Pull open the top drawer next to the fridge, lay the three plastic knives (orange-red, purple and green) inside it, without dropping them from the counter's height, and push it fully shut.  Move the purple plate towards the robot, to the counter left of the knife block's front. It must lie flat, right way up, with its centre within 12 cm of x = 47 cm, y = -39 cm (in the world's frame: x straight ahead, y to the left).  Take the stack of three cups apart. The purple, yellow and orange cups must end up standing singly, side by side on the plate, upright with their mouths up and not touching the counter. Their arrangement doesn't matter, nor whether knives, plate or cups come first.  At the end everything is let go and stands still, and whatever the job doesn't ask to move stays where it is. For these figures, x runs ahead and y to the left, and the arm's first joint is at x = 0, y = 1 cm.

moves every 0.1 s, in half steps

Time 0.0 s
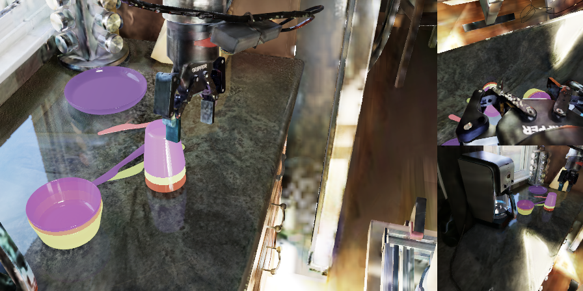C538 R487624414496597474448476418088e583517367

R504510512497506508460
R507518521494514515460
R514536542490526530460
R522550558486534542460
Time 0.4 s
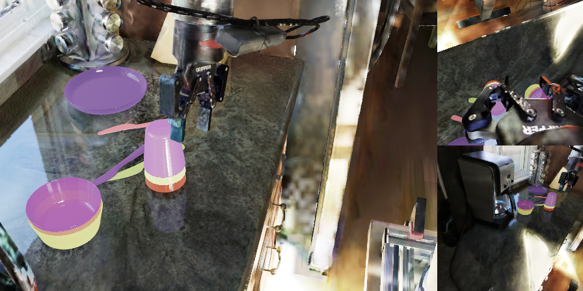C538 R487626418487595472444470423059e584517368

R531558566483542551465
R536560570483544555476
R538558567485546555486
R536556568487546554500
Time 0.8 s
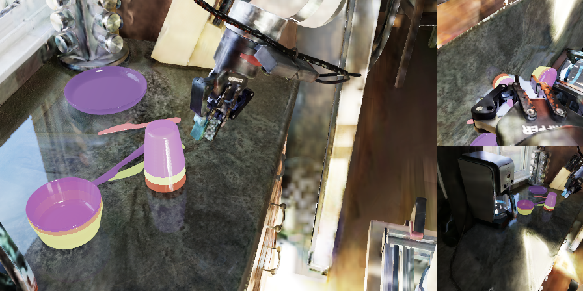C538 R492635429455584470440447440030e586517371

R540554567489548550500
R542552571492550547500
R551550574496554543500
R557546577498556541500
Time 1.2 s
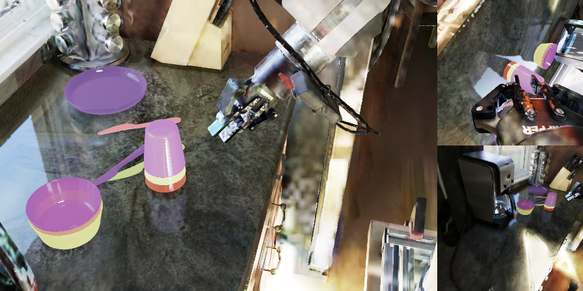C538 R498642440429568482442428461030e586518375

R569540577501558534500
R577534576502560532500
R585522571504562530500
R591516570506564527500
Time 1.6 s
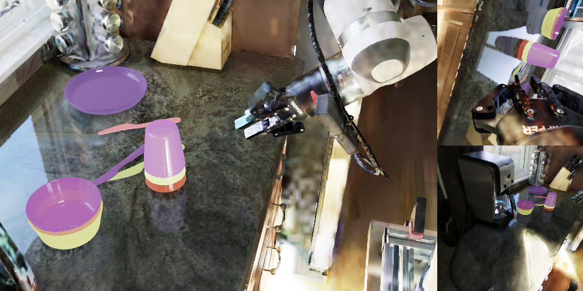C538 R510647452417556507444420479030e584518378

R599510571506564525500
R605508570508566525500
R609516572507564521500
R609526572505560520500
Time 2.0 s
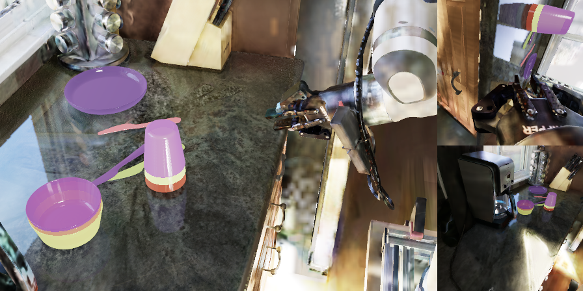C538 R525649463419545537450414496030e582519380

R600544569502548514500
R594562566499538508500
R581586561494524501500
R572604557490514497500
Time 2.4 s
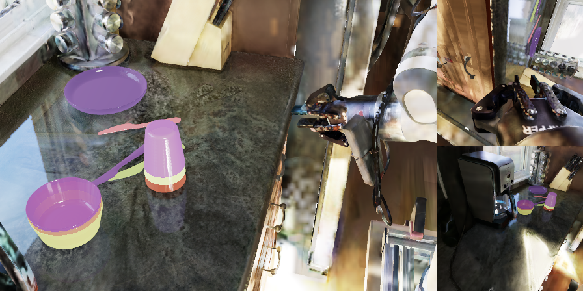C538 R538654472424539553457410504030e567523389

R558626557483498494500
R548644554477488493500
R537662551473476492500
R529674546469468492500
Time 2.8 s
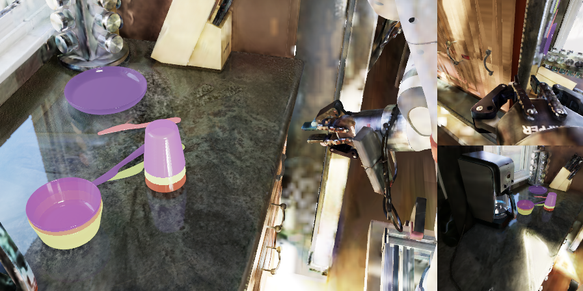C538 R544671479423544546454412509030e547540408

R519670536469462492500
R516662530469460494500
R512630525473466496500
R509600519479474497500
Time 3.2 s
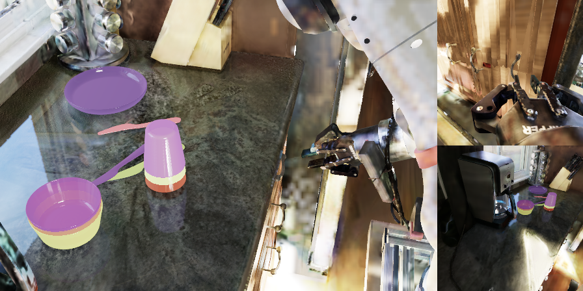C538 R547692483419552527449415511030e542560424

R506560513486484500500
R501530506490490501500
R500508502492496503500
R500498500494498503500
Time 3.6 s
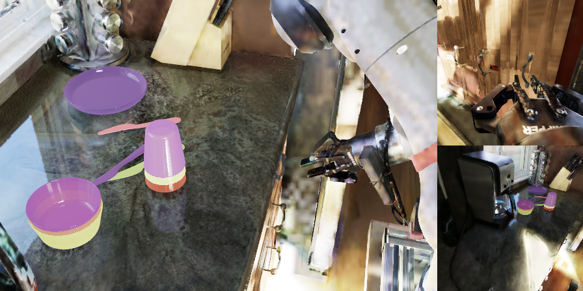C538 R547699484419554521447416511030e541568427

R500494500495498505500
R502494498
R502496500
hold
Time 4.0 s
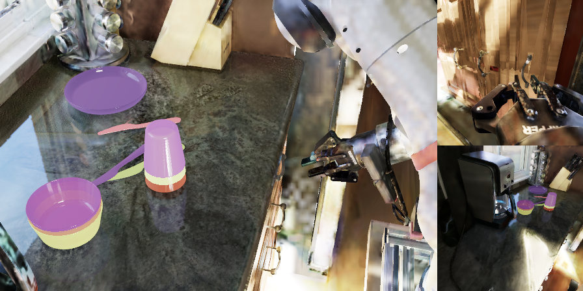C538 R547698484418553519448416512030e542568428

hold
R496498499
R496498499
R496498499
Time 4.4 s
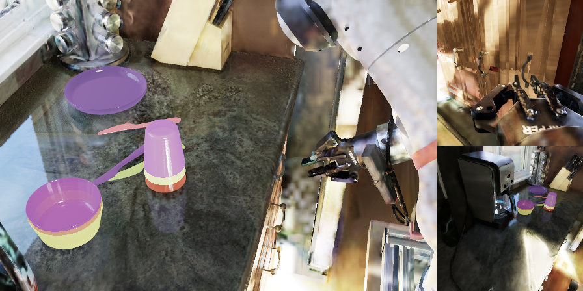C538 R547698484417553519449415513030e543568429

hold
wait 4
R479508507
R460518514
R436534521
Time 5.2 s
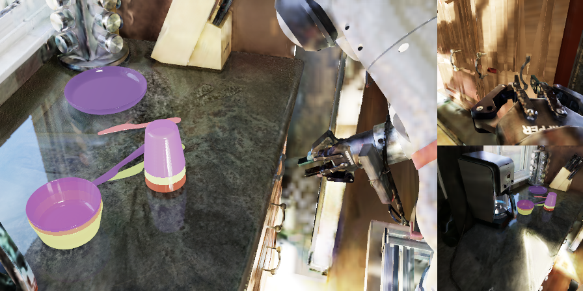C538 R544698484416552518450414513030e543568428

R421548529
R429552530501504494500
R443552526501504494500
R472542518501506494500
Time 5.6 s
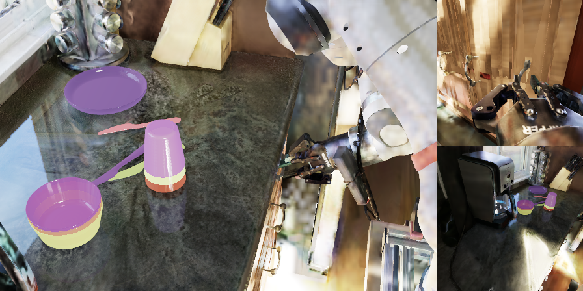C538 R533702487416552517449415512030e540569427

R492532515501506496500
R498526514502506498500
R498524512
R498524512
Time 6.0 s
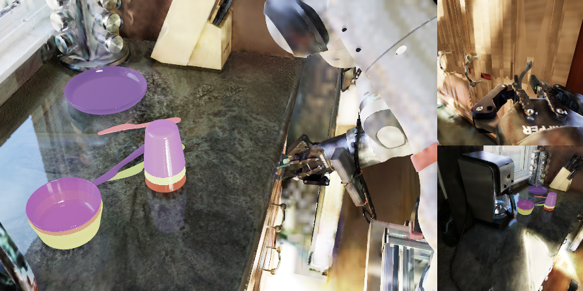C538 R533703487417552518449415513030e539570427

R498524512
R497522510
R497516506
R496510503
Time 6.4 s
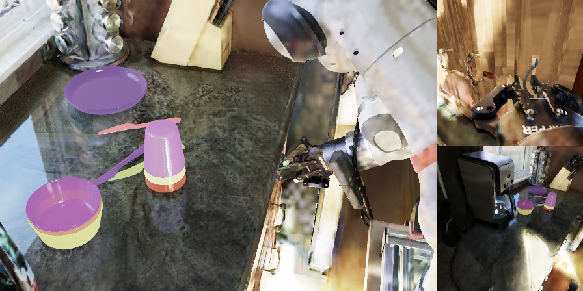C538 R533706488418553520449415513030e539572428

R496504503
R496500501
R496500501
R496500501500500500471
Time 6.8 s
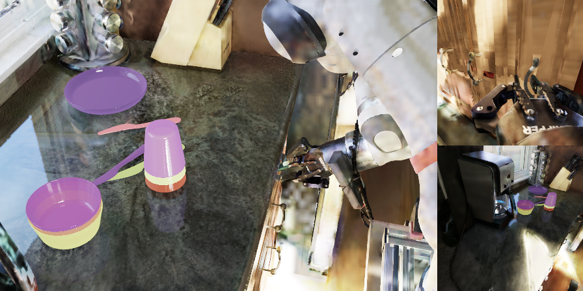C538 R533706489418553520449415513028e539572428

R496500501500500500471
R496500501500500500474
R502500498500500498485
R504500497500500498490
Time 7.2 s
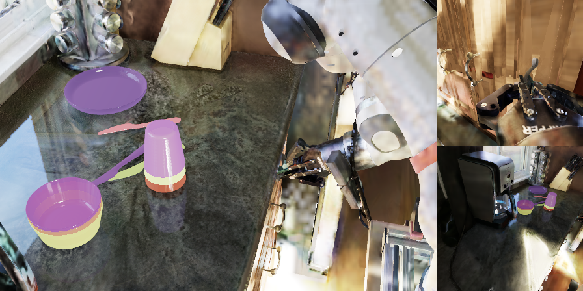C538 R532706489417553520449415513011e539572428

R504500497502500498490
R504500497502500498490
R504500497
R504500497
R504500497
R504500497
R523500493
R543500488
R572500480
R603500474
R633500465
R654500460
R660500460
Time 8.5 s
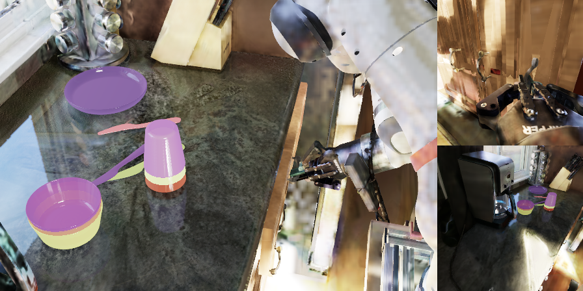C538 R543706486417553520449415514011e543573430

R658500460
R652500461
R646500463
R638500465
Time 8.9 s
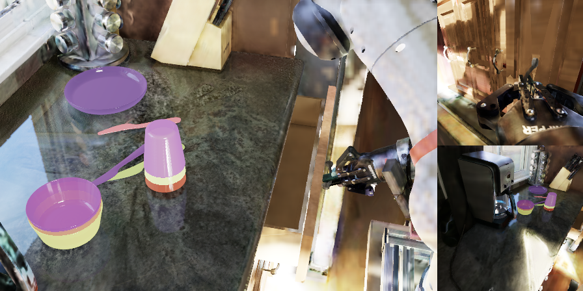C538 R561706482418553521449415514011e551576435

R635500467
R615500472
R598500476
R570500482
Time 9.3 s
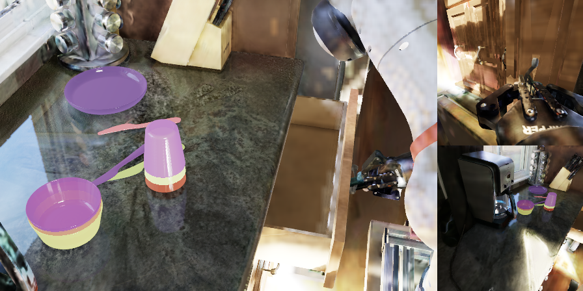C538 R573706479418553521449415514011e558578438

R549500487
R533500491
R527500492
R527500492
R527500492
R527500492
R527500492
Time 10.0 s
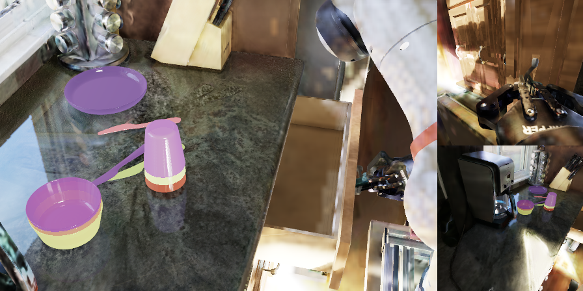C538 R575706478418553521449415514011e559578438

R527500492500496500527
R527500492500496500527
R525500492500496500525
R517498492500496500515
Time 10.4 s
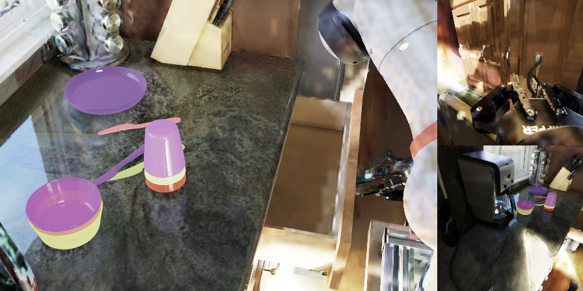C538 R578707478419554521448416514034e560579439

R505494491500496502506
R497492492
R493492495
R492494497
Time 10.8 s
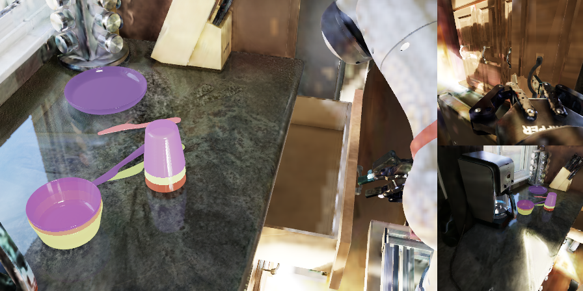C538 R579707477418554519448416513038e562580439

R494494499
R496496501
R498496500
hold
R515484490
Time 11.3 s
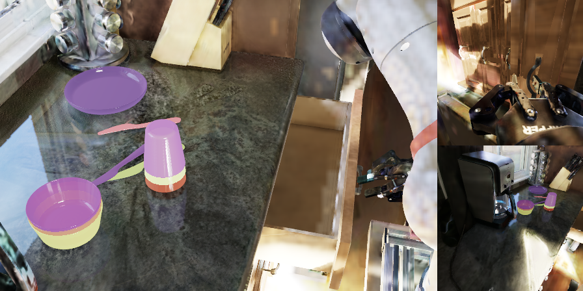C538 R579706477418553519448415513038e561579439

R531472479
R546462451501496482500
R551454428501494464500
R537452414501490447500
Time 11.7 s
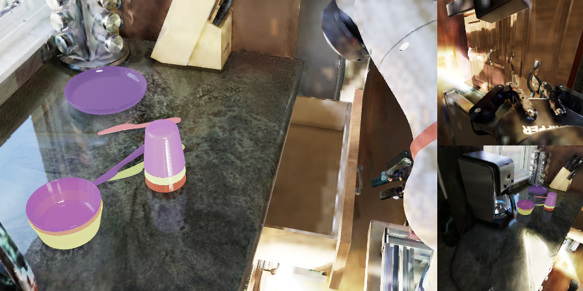C538 R587703471422561516440421511038e559576437

R516454409501488435500
R481442422509480432500
R459432435515474433500
R431410467525466446500
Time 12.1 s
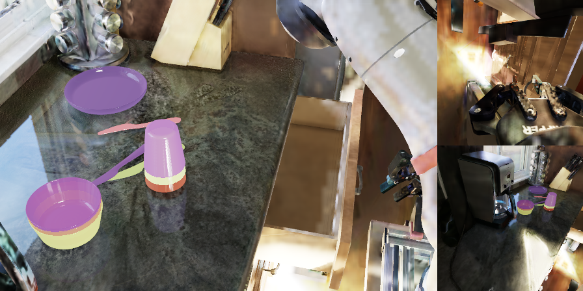C538 R587696462445583510417444500038e540563423

R412394494534462457500
R402384518540458468500
R399380530543456474500
R392386533539454478500
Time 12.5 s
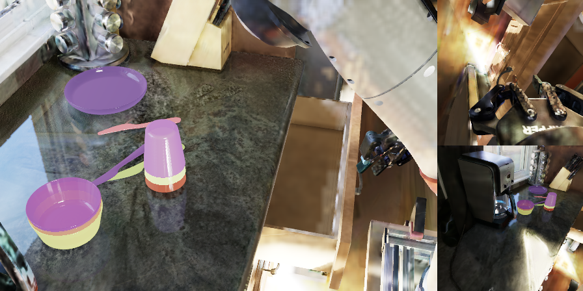C538 R573680465458590514412464471038e525549398

R386394534538452481500
R375412531533450479500
R367428529531448479500
R360442525527448478500
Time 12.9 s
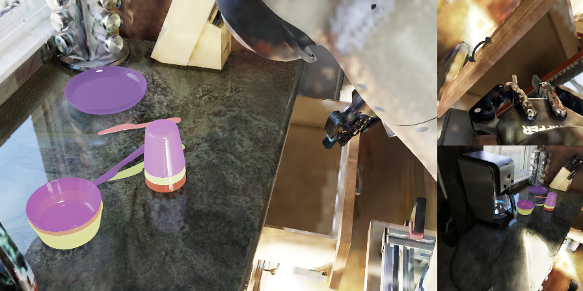C538 R553668469463591517420479444038e522542376

R358450526525448476500
R355452532523448477500
R354450538525448476500
R354448542525448476500
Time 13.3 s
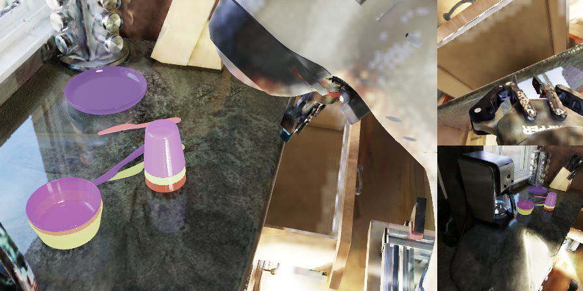C538 R531663470468593516437492422038e520542362

R353448545525448474500
R351452545525448474500
R347454544525448474500
R345456544525448474500
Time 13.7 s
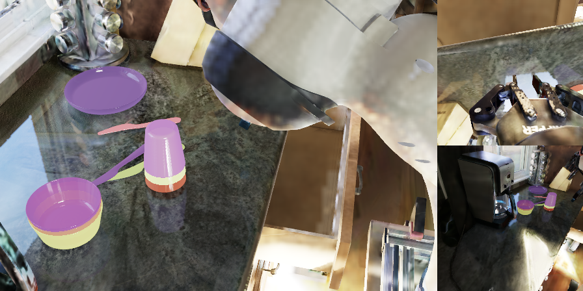C538 R510657473475595516461505408038e518545356

R342456542525448476500
R340460542523446475500
R336466541519444475500
R342488540506442473500
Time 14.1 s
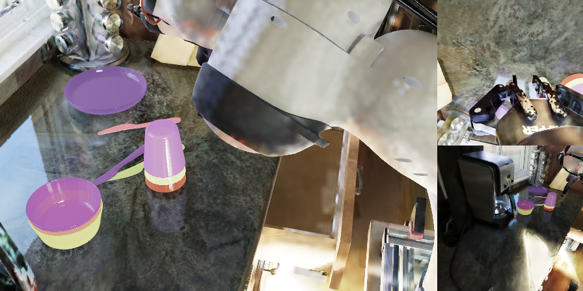C538 R488652476483597518490516402038e514549355

R346510542496442470500
R370532540482448470500
R391546541476452471500
R418544536477464477500
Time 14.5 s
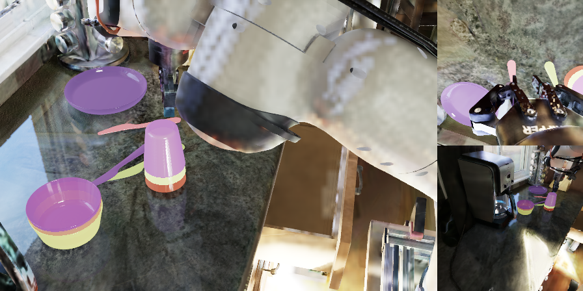C538 R471655479494600507518508402038e509556365

R433538529481472482500
R452524517488482489500
R460514506493490495500
R469508498498494498500
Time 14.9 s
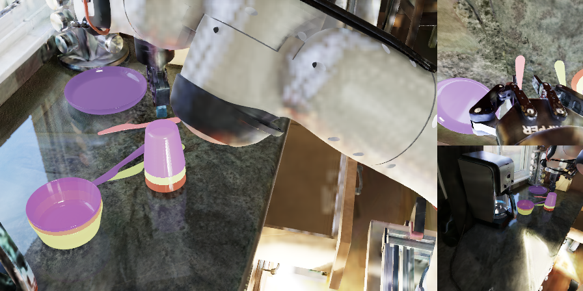C538 R467658483500600501526501403038e507562374

R473506494
R477506491
R479508491
R483508492
